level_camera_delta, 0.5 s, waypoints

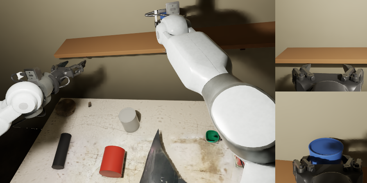R 69 385 769, 4 34 94, 100 1 -5, 84. L -351 408 606, 18 26 95, 98 0 -19, 89. Camera 894, -15 72 68, 98 20 0

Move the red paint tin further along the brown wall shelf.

R559513501499512499459 L500500500500500500501
